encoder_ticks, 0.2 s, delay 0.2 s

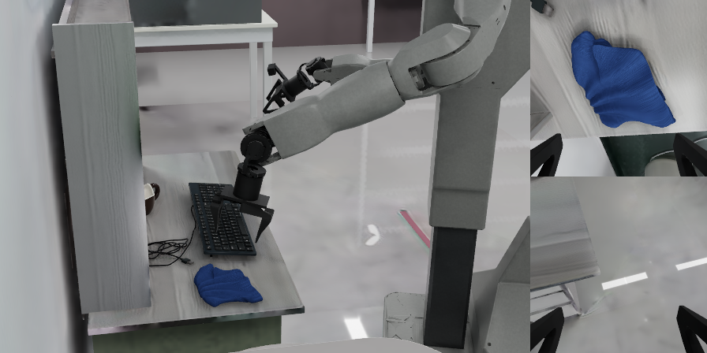R joints 5 -9 0 97 0 -39 0, 605 -292 162, 80 -7 -60, 2 -99 15, 89. L joints 25 70 -51 -74 -15 4 50, 527 617 135, 21 7 -98, -98 -3 -21, 89. Torso joints -170. Base. Camera 216 2106 879, 15 -92 -37, -99 -16 0
2104,1943,2048,3152,2046,1599,2053,89,2331,2840,1470,1210,1877,2088,2614,89,-170,0,0,2048

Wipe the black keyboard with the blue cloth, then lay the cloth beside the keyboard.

2104,1943,2048,3152,2046,1599,2053,89,2310,2874,1474,1162,1887,2114,2599,90,-170,0,0,2048
